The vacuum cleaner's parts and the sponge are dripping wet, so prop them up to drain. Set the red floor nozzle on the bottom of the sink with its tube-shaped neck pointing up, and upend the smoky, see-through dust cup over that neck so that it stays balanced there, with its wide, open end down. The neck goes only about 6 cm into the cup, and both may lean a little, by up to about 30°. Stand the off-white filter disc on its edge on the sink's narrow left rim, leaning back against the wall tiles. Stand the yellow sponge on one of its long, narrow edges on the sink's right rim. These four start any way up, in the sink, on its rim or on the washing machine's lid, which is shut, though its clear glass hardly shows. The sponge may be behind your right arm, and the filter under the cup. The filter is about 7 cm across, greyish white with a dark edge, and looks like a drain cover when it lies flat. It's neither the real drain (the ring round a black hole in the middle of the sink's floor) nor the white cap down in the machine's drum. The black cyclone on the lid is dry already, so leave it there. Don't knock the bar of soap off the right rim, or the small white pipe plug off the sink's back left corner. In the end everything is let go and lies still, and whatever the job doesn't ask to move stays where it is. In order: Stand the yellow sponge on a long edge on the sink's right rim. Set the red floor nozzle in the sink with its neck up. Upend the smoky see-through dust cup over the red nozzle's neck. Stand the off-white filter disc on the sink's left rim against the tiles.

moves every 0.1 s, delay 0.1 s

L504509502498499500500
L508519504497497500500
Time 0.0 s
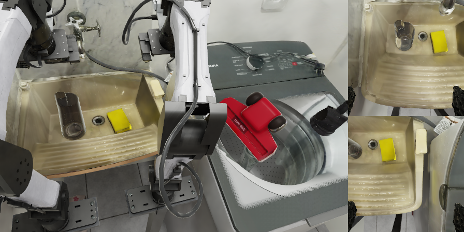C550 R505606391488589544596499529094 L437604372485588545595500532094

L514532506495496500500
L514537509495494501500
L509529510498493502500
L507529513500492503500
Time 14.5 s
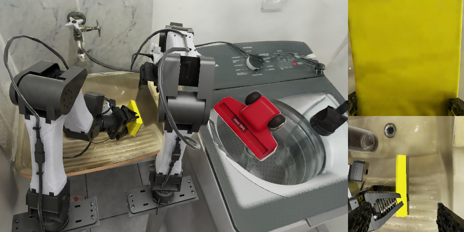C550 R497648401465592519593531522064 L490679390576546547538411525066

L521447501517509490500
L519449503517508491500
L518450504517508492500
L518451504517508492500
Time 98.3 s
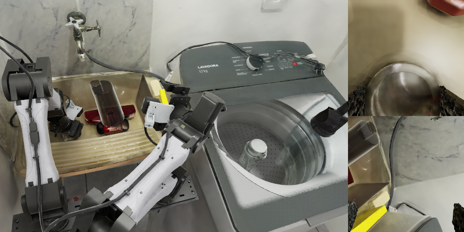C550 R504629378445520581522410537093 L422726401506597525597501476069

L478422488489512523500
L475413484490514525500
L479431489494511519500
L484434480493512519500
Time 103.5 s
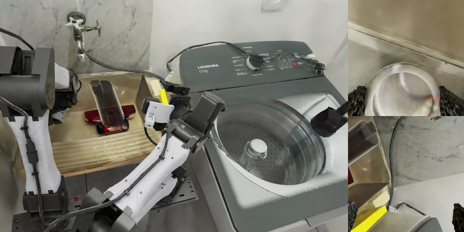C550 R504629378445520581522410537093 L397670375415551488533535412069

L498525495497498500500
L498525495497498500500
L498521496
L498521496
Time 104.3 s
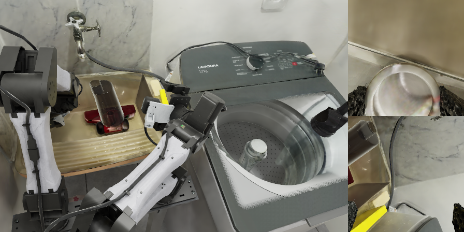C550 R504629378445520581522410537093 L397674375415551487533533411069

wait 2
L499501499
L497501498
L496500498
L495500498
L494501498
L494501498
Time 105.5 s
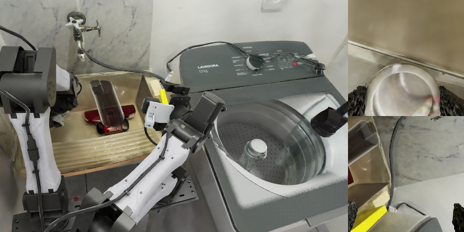C550 R504629378445520581522410537093 L396673375415551487532531411069

L496502498
L497502498
L498501499
hold
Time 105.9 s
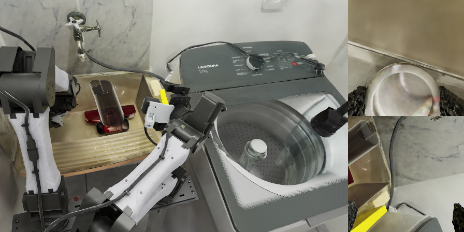C550 R504629378445520581522410537093 L396674374415551487533532411069

hold
hold
hold
L500501499500500500524
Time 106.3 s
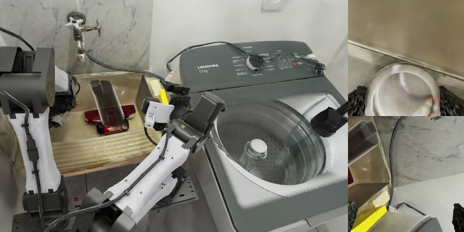C550 R504629378445520581522410537093 L395674374415551487533533412069

L500501499500500500524
L500500500500500500515
L500500500
hold
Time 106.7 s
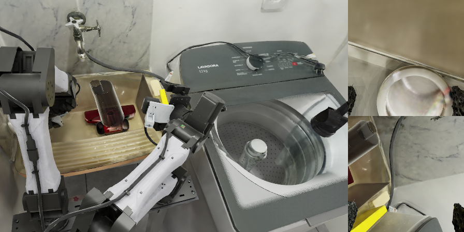C550 R504629378445520581522410537093 L395674374415551487533533411092

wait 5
L507496501
L513492502
L525485503
L535478506
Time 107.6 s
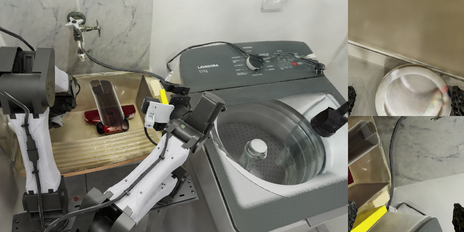C550 R504629378445520581522410537093 L396673374415551487533533412092

L540473503501502503500
L540472495502503505500
L532472483500501505500
L524470480499500504500
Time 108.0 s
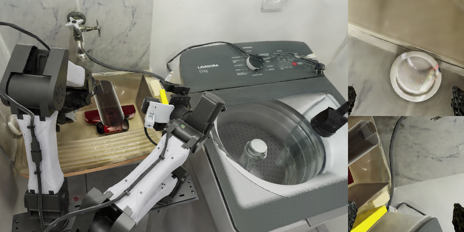C550 R504629378445520581522410537093 L408667376413549493529537412092

L516472480497498502500
L512473483495496500500
L510478487494496498500
L510482491494495496500
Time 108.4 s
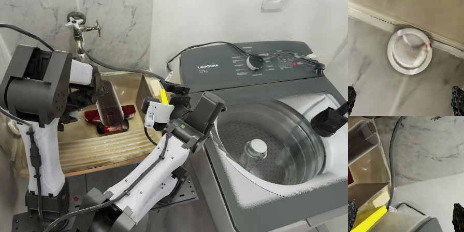C550 R504629378445520581522410537093 L413659373412548492529538412092

L509488492495496496500
L509493493495498496500
L508496494496499497500
L507496495496499498500
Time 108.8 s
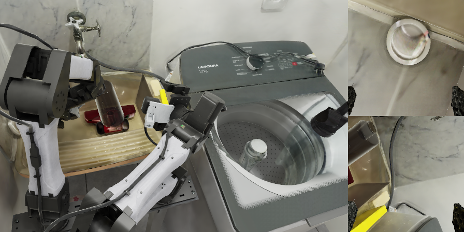C550 R504629378445520581522410537093 L413656372414549488532536412092

L507496496497499498500
L507496497497499498500
L506497498
L503499497
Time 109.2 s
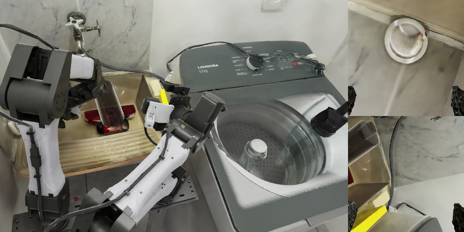C550 R504629378445520581522410537093 L415656371414550488533535412092

L501500497
L500501498
hold
hold
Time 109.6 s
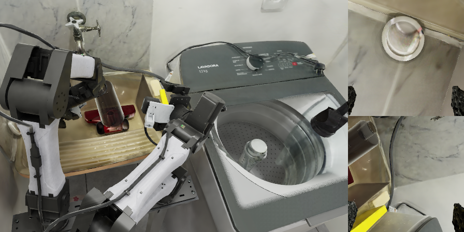C550 R504629378445520581522410537093 L415655370415551486534533412092

hold
hold
hold
hold
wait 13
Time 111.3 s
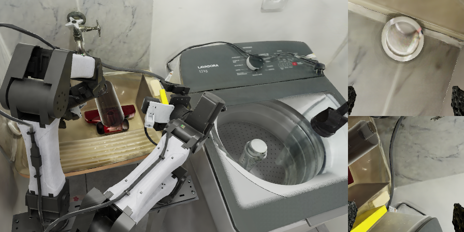C550 R504629378445520581522410537093 L415655370415550486534533412092

hold
hold
hold
hold
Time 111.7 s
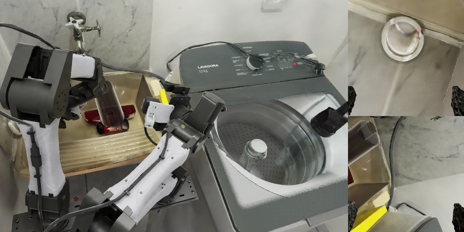C550 R504629378445520581522410537093 L415655370415550486534532412092

hold
hold
hold
hold
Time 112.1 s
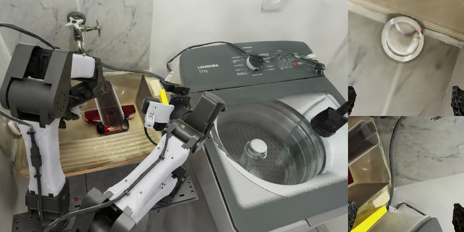C550 R504629378445520581522410537093 L415655370415550486534532412092

done
